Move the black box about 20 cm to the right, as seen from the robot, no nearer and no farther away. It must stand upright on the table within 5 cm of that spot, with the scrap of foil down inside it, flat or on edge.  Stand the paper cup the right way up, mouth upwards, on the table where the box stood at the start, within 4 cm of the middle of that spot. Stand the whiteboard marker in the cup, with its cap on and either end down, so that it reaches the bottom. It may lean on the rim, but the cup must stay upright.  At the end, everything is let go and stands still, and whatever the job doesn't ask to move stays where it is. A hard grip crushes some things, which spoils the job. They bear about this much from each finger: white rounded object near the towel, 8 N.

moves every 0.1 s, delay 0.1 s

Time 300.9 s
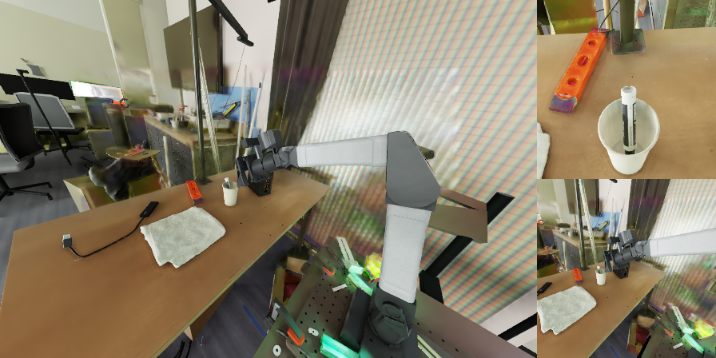C526 R489572384437553556567501574075

hold
hold
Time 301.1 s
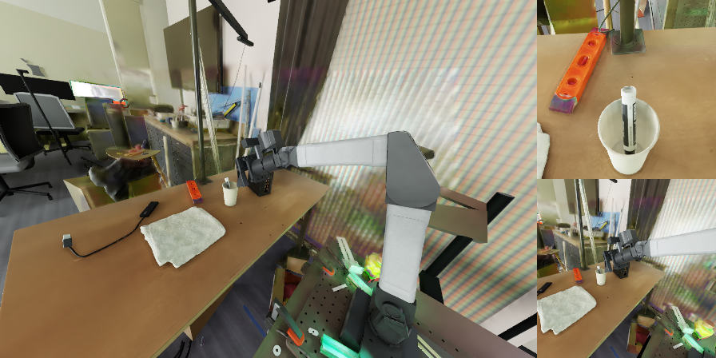C526 R489572384437553556567501574075

done
